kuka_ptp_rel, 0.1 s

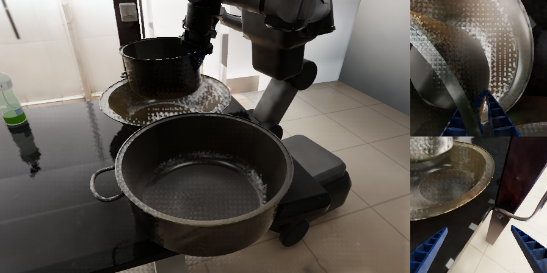R joints 34 -28 -54 -124 84 -73 37, 244 -415 196, 75 31 -59, 39 -92 2, 101. L joints -95 51 -64 -89 -77 -85 -4, 411 52 274, 0 -24 -97, -55 81 -20, 20. Camera 857 947 613, -41 -73 -54, -88 48 1

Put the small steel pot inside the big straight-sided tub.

L: PTP_REL {A1 0.24, A2 3.95, A3 0.67, A4 -1.15, A5 0.98, A6 -1.14, A7 -0.23}
L: GRIP(0.0)
